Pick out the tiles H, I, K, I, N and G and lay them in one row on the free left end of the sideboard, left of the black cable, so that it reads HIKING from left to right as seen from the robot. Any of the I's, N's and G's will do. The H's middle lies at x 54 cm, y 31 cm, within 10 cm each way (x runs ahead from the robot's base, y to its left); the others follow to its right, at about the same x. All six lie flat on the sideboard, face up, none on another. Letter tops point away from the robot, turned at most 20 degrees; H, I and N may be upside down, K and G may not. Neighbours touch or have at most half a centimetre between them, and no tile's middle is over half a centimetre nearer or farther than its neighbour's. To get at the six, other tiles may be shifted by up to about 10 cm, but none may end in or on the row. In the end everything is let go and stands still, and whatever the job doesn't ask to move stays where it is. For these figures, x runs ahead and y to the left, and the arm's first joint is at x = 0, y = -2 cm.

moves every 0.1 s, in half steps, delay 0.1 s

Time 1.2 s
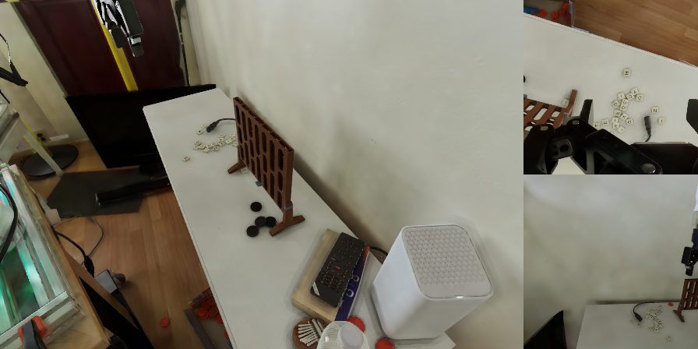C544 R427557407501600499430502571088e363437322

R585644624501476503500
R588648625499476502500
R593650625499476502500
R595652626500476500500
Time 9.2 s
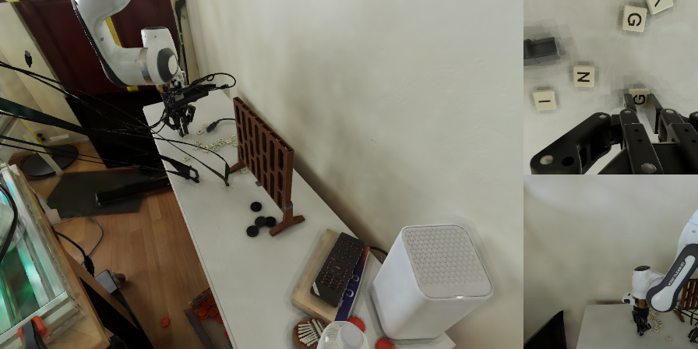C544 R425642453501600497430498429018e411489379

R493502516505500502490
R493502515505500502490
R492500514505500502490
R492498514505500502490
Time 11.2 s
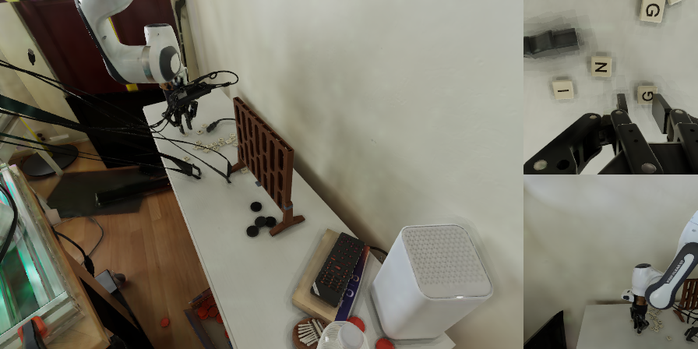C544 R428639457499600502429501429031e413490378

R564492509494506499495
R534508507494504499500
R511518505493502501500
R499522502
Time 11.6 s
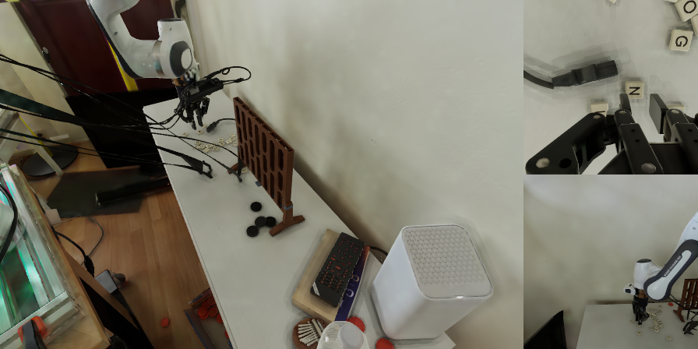C544 R438638458500600502427502432025e416491377

R497520501
R500514500
R502508501
R502504501
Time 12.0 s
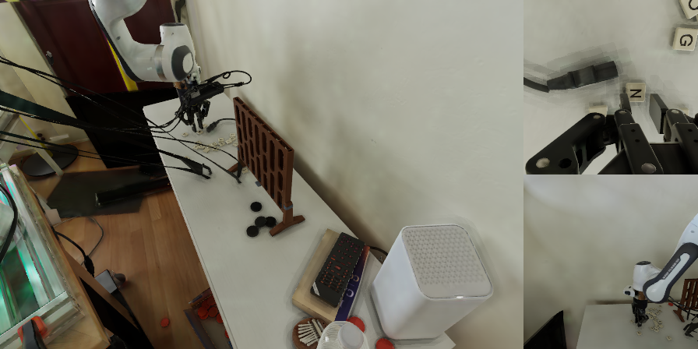C544 R438640458499600502427501432025e416493377

hold
hold
hold
hold
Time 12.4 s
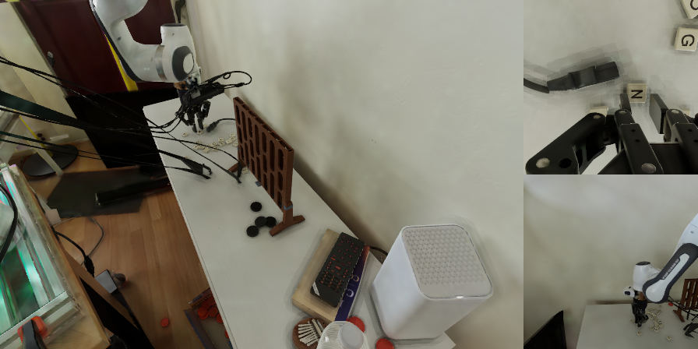C544 R438641458499600501427500432025e416494377

hold
hold
hold
hold
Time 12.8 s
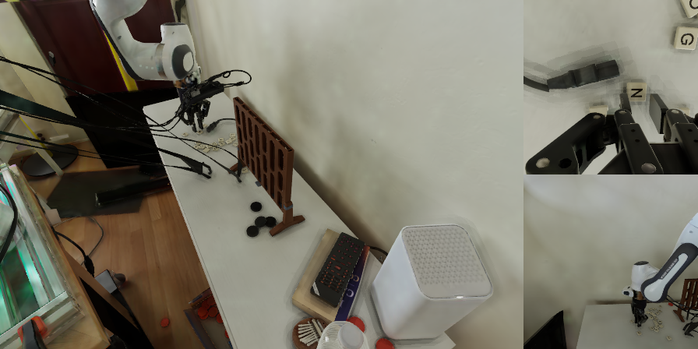C544 R437640458499600499427499432025e416494378

R503500497
R503500497
R503500497
R503498497
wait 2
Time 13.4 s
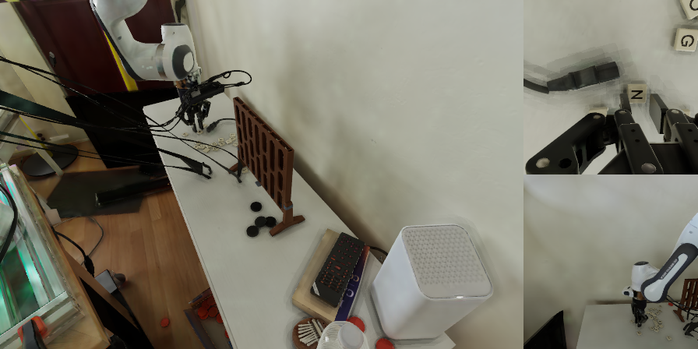C544 R438641458500600499427499432025e416494378

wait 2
R502502501
R504506502
R502510501
R501512503
R499514502
R499514502
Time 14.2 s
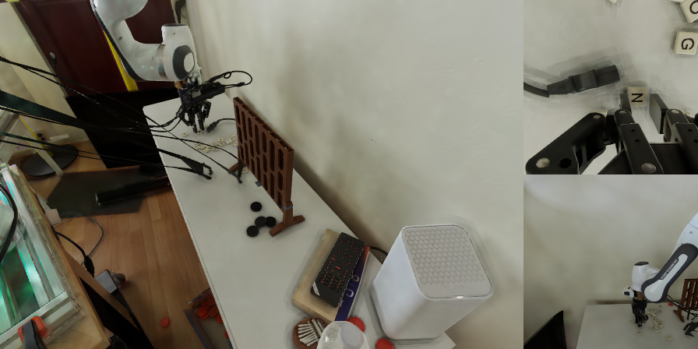C544 R438641458500600499427499432025e416494378

R498510504
R500508504
R499506506
R499506506
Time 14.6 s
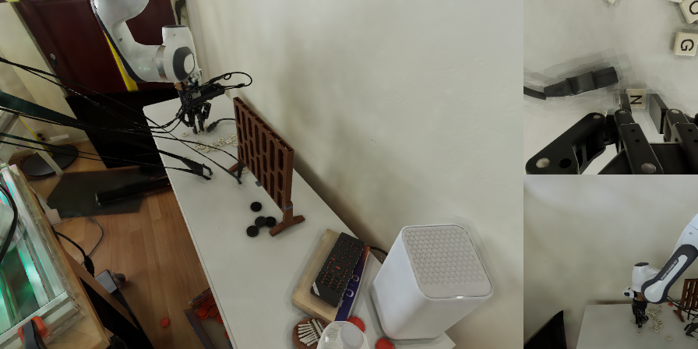C544 R438642458500600499427499432025e416495378

R500506504
R500506504
R500506504
R500504504
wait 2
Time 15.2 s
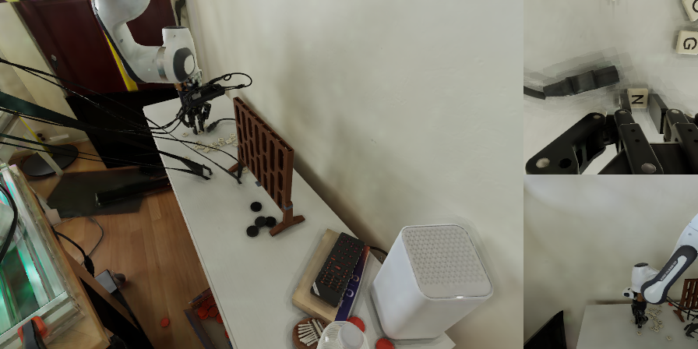C544 R438643458500600499427499432025e416496378

hold
hold
hold
hold
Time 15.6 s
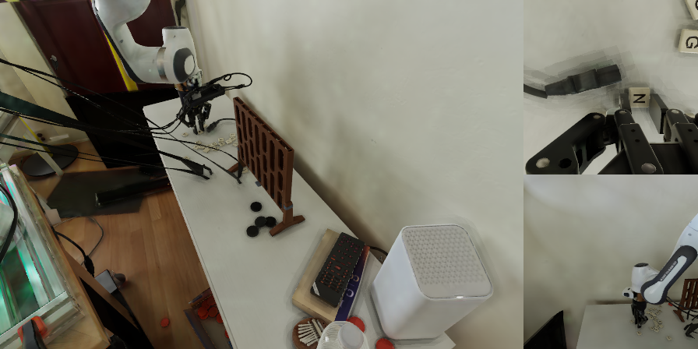C544 R438643458500600499427499432025e416496378

R501498498500500500474
R501498498500500500474
R501486498500500500477
R501474498500500500482
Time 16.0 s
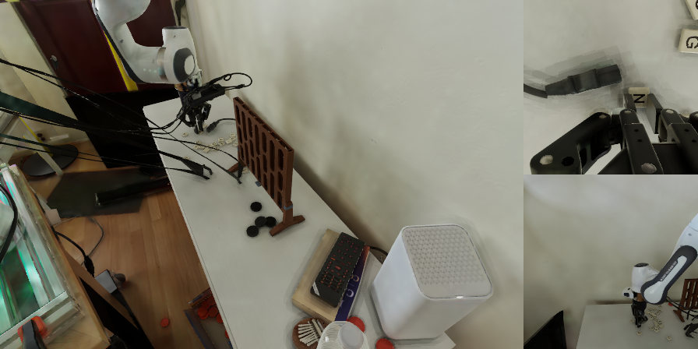C544 R438643458500600499427499432018e416496378

R501458498500500500482
R499442497500500500482
R496434494
R492432488
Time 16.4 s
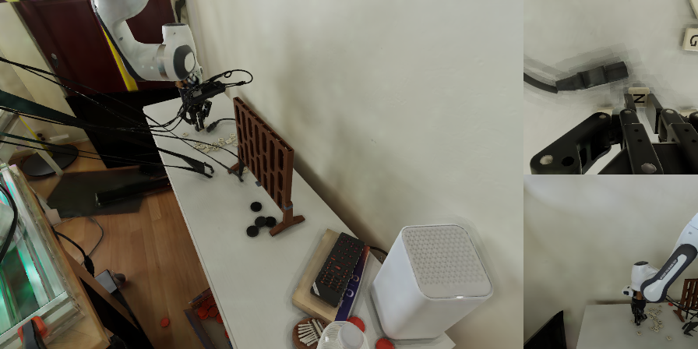C544 R439640460501600501427501432018e415494378

R480446480
R469458475496500505490
R439486475494498504490
R412506476494496504490
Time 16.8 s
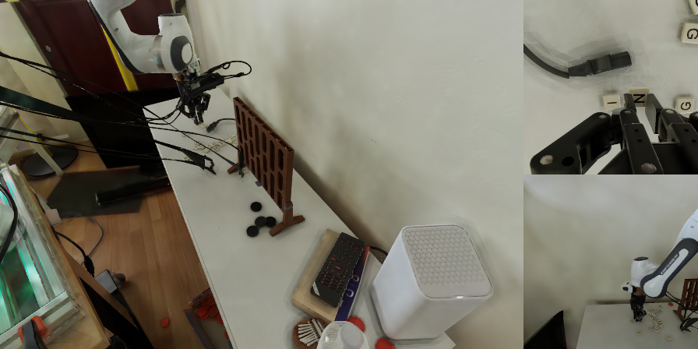C544 R438635461501600502428502431018e414491378

R393518478497496503490
R386522486497494501490
R412518487
R442516487
